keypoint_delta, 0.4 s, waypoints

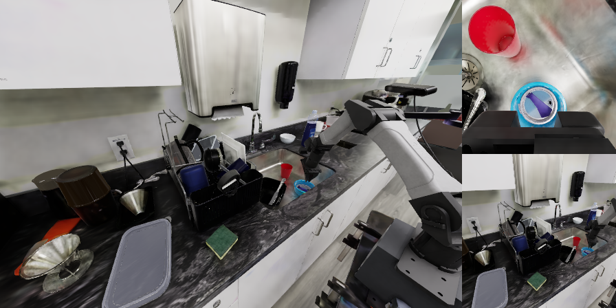R 431 520 655, 4 95 31, 100 -1 -9, 13. Camera 620, -1 47 88, 100 1 0

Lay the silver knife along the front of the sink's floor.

R410473512511502497517504472
